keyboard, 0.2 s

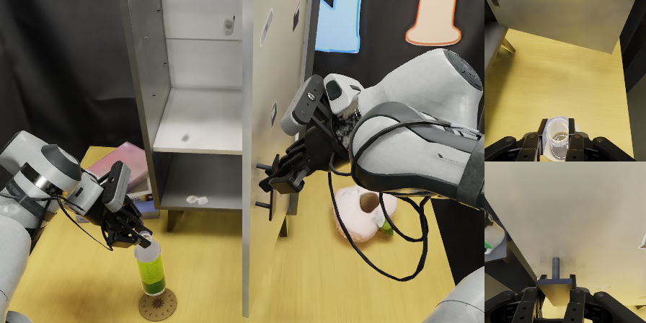R 48 552 595, -63 74 24, 36 0 93, 31. L -219 836 704, 63 78 1, 1 0 -100, 27. Camera 1080, 0 65 76, 100 0 0

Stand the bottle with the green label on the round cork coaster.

R> x30 L> a1 f13 s2 e1 x1
